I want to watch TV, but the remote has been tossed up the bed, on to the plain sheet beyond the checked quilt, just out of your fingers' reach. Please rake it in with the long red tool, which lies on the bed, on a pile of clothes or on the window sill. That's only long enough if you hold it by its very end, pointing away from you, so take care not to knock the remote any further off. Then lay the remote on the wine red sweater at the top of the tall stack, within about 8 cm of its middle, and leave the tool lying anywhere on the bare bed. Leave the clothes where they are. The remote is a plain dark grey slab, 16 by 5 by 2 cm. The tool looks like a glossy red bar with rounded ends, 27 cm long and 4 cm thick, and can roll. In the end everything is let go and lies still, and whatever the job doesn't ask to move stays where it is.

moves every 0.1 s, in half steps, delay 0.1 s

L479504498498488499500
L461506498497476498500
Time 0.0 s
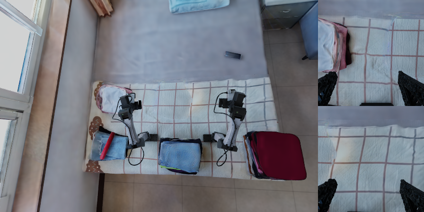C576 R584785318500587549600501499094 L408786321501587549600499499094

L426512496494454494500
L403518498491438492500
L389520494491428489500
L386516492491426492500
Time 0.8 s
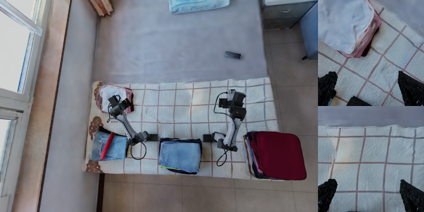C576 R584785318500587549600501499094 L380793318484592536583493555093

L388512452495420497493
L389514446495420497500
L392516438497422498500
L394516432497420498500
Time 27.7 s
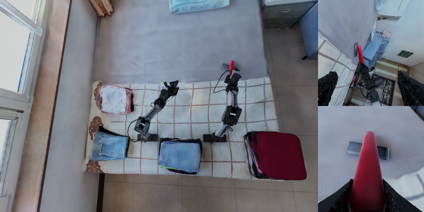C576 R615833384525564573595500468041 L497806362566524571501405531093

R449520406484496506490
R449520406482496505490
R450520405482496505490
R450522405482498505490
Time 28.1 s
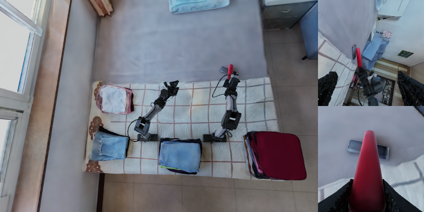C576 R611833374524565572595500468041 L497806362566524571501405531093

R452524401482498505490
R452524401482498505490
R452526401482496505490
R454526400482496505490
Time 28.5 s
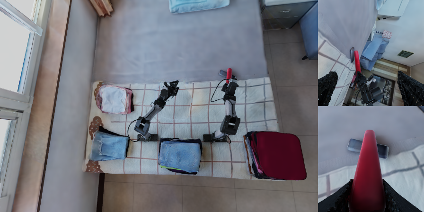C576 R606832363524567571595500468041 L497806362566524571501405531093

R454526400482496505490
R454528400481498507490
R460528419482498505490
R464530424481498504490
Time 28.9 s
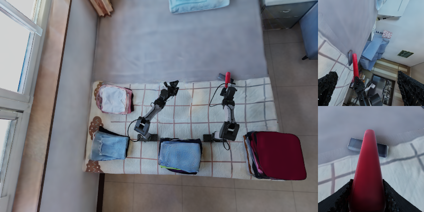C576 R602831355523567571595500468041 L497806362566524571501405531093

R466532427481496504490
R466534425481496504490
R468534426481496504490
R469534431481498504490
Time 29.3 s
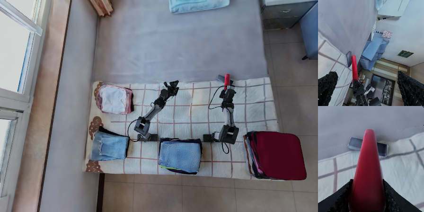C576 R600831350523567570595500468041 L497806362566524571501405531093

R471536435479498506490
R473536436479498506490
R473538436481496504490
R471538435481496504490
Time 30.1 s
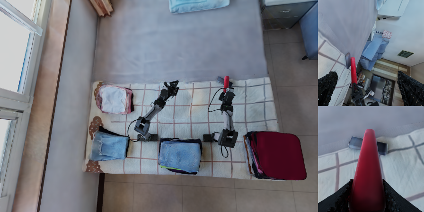C576 R599830345523568570595500468041 L497806362566524571501405531093

R479540452481496504490
R479540452481496504490
R481538456481498504490
R484538466482498505490
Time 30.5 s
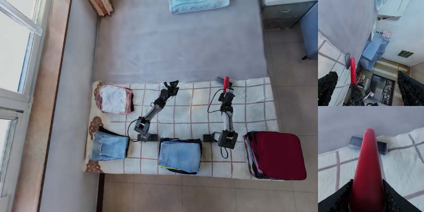C576 R598830343523568570595500469041 L497806362566524571501405531093

R488536471482498505490
R489532476485498504490
R492528480485498504490
R493524481488498504490
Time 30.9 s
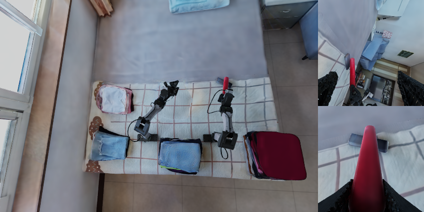C576 R597832342522570568595500469041 L497806362566524571501405531093

R494518487491500503490
R498512492
R499504497
hold
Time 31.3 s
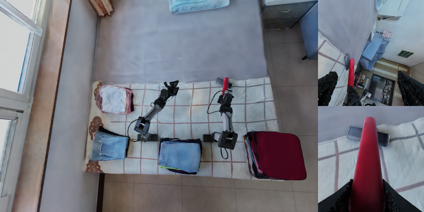C576 R596835339521574564595499469040 L497806362566524571501405531093

R503496507
R503494507
R502494508
R503494507
R503494507
R503496507
R502498504
R501496506
R500488507508500498490
R498480511515498496490
R489476517522494493490
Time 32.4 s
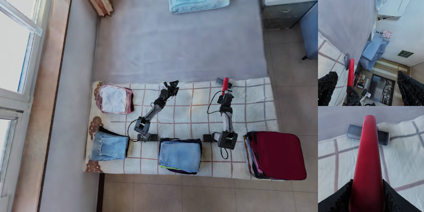C576 R596835339521574564595499469040 L497806362566524571501405531093

R480468523527492492490
R456472538529482493490
R434476552530474494490
R433476558530474494490
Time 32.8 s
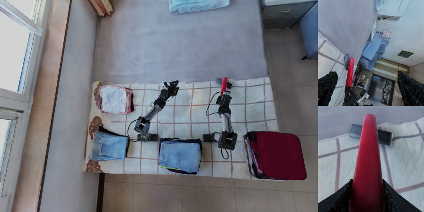C576 R592837339520571567596499472040 L497806362566524571501405531093

R430480566532472495490
R429484571534472496490
R441480564534474496490
R436484563535474497490
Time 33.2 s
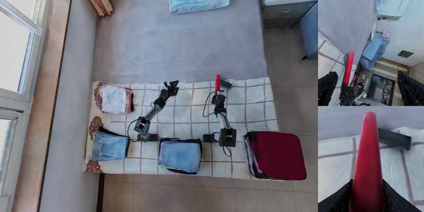C576 R580843344511569572599499486040 L497806362566524571501405531093

R435482570540474498490
R443466575544476495490
R441472574543476497490
R438480572544474498490
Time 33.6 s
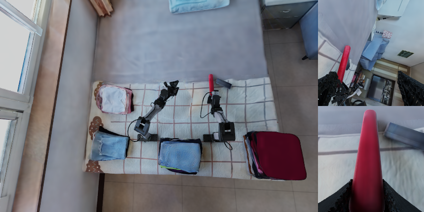C576 R573849347504566575600500494040 L497806362566524571501405531093

R443478565542476499490
R436484563542474499490
R434486560542474499490
R439484556539476499490
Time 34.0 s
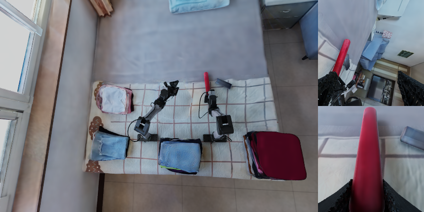C576 R565855353498560580600501502040 L497806362566524571501405531093

R446482548536480500490
R452478543533482500490
R457478539532482499490
R461474537529484500490
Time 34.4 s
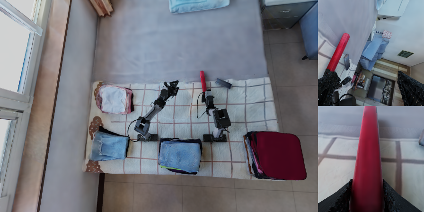C576 R560860356492554584600501509040 L497806362566524571501405531093

R467476531524486499490
R470482528522488500490
R472488525518490498490
R473494523516490498490
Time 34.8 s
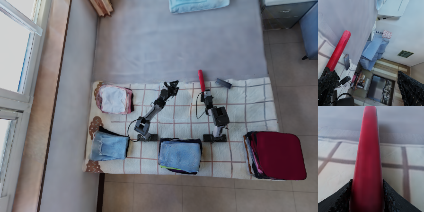C576 R557860358489549587599501512040 L497806362566524571501405531093

R477494521513490499490
R482500517508492498490
R484506513507492497490
R484506513505492496490
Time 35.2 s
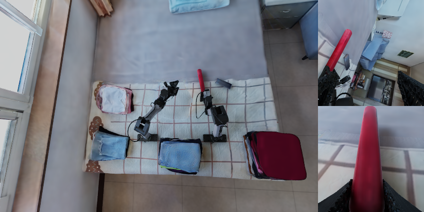C576 R556860360488545588599501513040 L497806362566524571501405531093

R485506512504492498490
R485506509502494497490
R486506507502494497490
R486506507502494497490
R486506507502494497490
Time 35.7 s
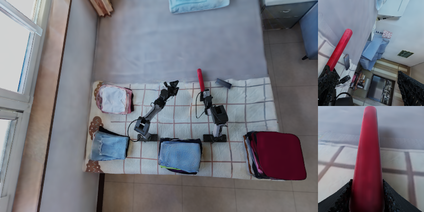C576 R555860360488544589599501513040 L497806362566524571501405531093

R489506505502494497490
R491508503499494497490
R491508503499494497490
R492508502
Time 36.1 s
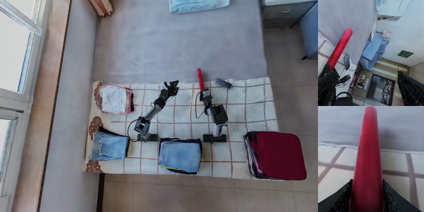C576 R555860361487543589599500514040 L497806362566524571501405531093

R494506498
R495508497
R495508497
R497506498
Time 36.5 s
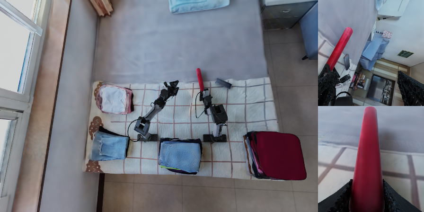C576 R554860362487543589599499515040 L497806362566524571501405531093

R497506498
R498506496
R498506496
R498506496
R498506496
R498506496
R498506496497500501514
R499506497497500501506
R499504497500500500505
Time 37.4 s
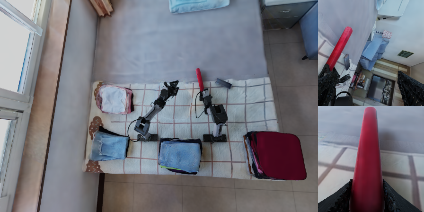C576 R554861361486545588599499516045 L497806362566524571501405531093

R506484506507504500500
R508486506506504499500
R508486506506504499500
R508486506506504499500
R508486506506504499509
R506486506506504499509
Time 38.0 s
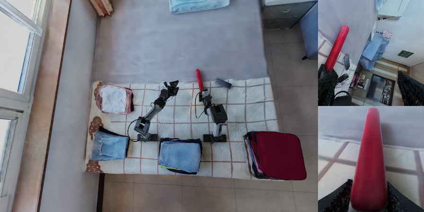C576 R553862360484546587598500518048 L497806362566524571501405531093

R504486505504502501505
R504486505504502501500
R504486505504502501500
R504488505504502501500
R504488505504502501513
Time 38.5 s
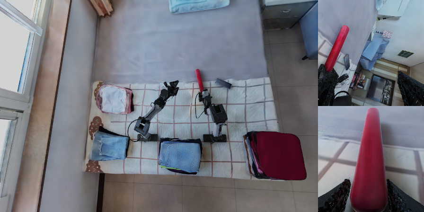C576 R553862360484546587598500518055 L497806362566524571501405531093

R504488505504502501513
R504488505504502501507
R502488504
R502488504
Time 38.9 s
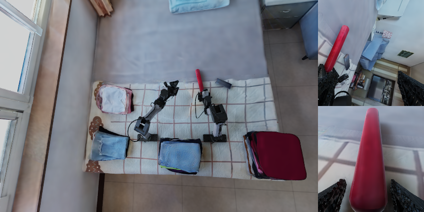C576 R553862361485546587599500517067 L497806362566524571501405531093

R502488504
R501464506509502501505
R501440506513500502505
R500418507517500504508
R499410509518500505506
R508420506508496503509
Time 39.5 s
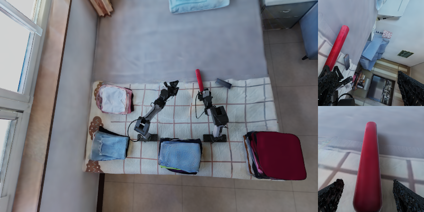C576 R553853361485539591599499517076 L497806362566524571501405531093

R521434502498492499506
R539444502488484497510
R548448503479476496508
R551458507476468493508
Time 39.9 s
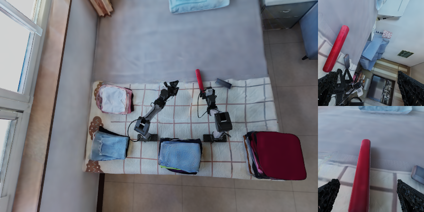C576 R560840362486536592599499516088 L497806362566524571501405531093

R545468504473460494505
R545490497469452492500
R546504492467446492500
R522506488474452495500
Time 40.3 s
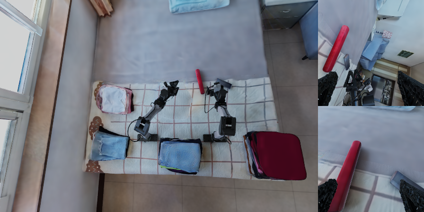C576 R574833366479545587597497525093 L497806362566524571501405531093

R523516487475448498500
R529534485472446498500
R527536489474450500500
R542536484474450500500
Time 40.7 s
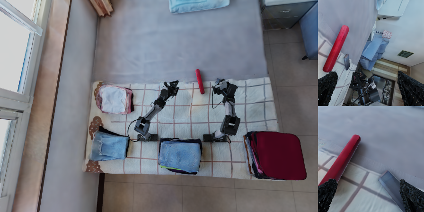C576 R585830367468553578591494541093 L497806362566524571501405531093

R538538479474446500500
R522534481478452505500
R528542473478452505500
R528546468477450506500
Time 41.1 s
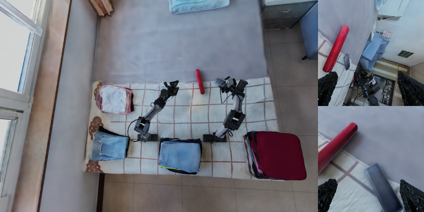C576 R597833368459562566581492558093 L497806362566524571501405531093

R514536476480458508500
R518540469482460509500
R511542462481460511500
R512536472483464511500
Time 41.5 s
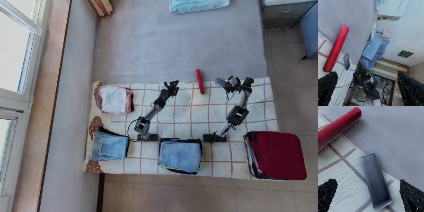C576 R606836369454568557571490569093 L497806362566524571501405531093

R509538468484468513500
R503534463483472515500
R501530469486476514500
R497530469485480516500
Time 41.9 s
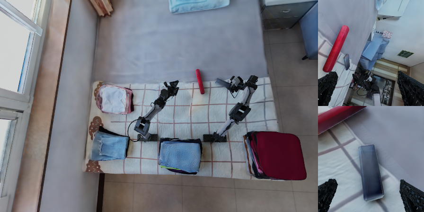C576 R612839369450571549561489578093 L497806362566524571501405531093

R492528468485484516500
R492526473485486516500
R492526473485488516500
R495528475483488515500
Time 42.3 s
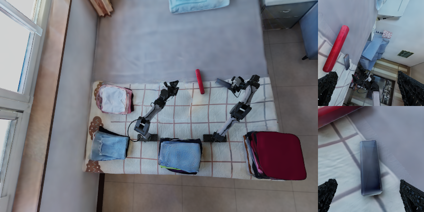C576 R615841368447572545556489582093 L497806362566524571501405531093

R496530473483488515500
R492528473483490515500
R484526470483494518500
R479522470483496518500
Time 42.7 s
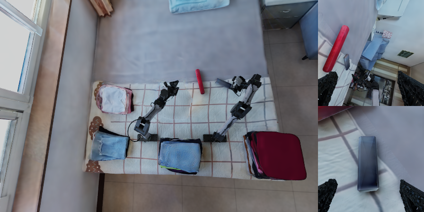C576 R617842369447574542552489585093 L497806362566524571501405531093

R480520475485496519500
R480520475485498519500
R481518478487498520500
R481518478488498518500
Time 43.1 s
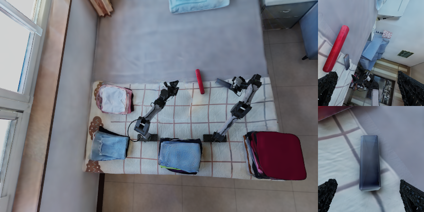C576 R617843368446574540551491586093 L497806362566524571501405531093

R482508483492500516500
R485496490495500511500
R488490497497500508500
R492492497
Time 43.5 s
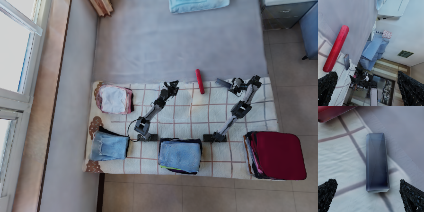C576 R616845365442573536551498586093 L497806362566524571501405531093

R496496499
R497502498
R498504499
R500504500
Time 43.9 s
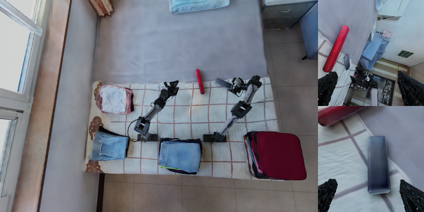C576 R615844365440572536551499586093 L497806362566524571501405531093

R500504500
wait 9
R488520518498498496500
R475540538496498492500
R477542542496498492500
R471546555496498488496
R479540558500498486500
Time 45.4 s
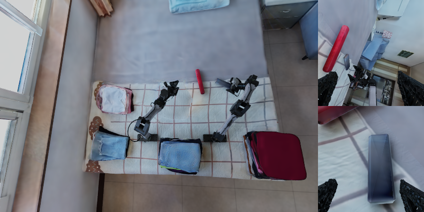C576 R611850368439573532549503587093 L497806362566524571501405531093

R489530550500500486500
R495532540502502487500
R499532531501504488500
R501530527502504489500
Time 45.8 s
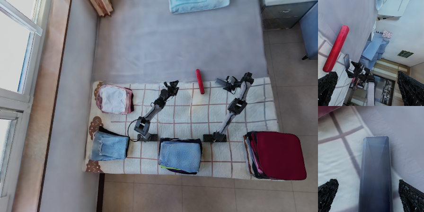C576 R607856373441575529547502588090 L497806362566524571501405531093

R499532523501504491500
R498534518500504493500
R500534514499502494500
R500530514502502494500
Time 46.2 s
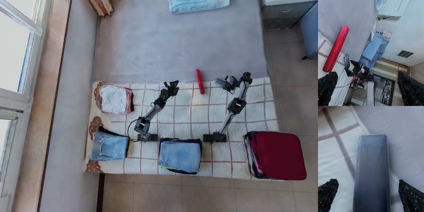C576 R607859375442576530548502588090 L497806362566524571501405531093

R502528516502502494500
R502524516504502493500
R499522516503502492500
R498520513502502494500
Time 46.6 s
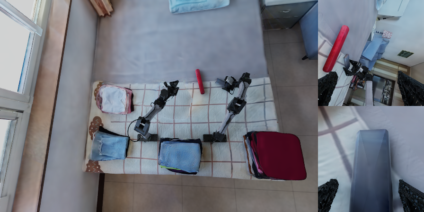C576 R607862375442576530548501588090 L497806362566524571501405531093

R499516512500502493500
R499514509499502494500
R500514507499502494500
R500514507499502494500
R500514507499502494500
